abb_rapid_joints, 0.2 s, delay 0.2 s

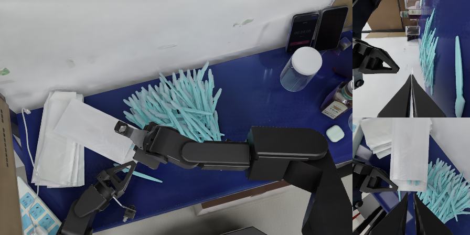R joints -62 9 79 -87 -61 -22 69, 468 97 138, 26 33 -91, 78 -62 0, 12. L joints 23 -42 -56 81 -43 24 28, 435 137 88, 49 -87 0, 0 0 -100, 1. Camera 219 74 1221, 27 -7 -96, -25 -97 0
T_ROB_R: MoveAbsJ [-62.0,9.3,78.9,-86.6,-60.6,-22.5,69.0], vmax, fine, tool0;
T_ROB_R: g_MoveTo 12.0;
T_ROB_L: MoveAbsJ [23.2,-42.3,-56.3,80.9,-42.7,23.7,27.7], vmax, fine, tool0;
T_ROB_L: g_MoveTo 0.9;

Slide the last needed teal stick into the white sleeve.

T_ROB_R: MoveAbsJ [-58.1,16.0,78.5,-97.8,-57.9,-27.0,62.9], vmax, fine, tool0;
T_ROB_R: g_MoveTo 12.4;
T_ROB_L: g_MoveTo 0.0;
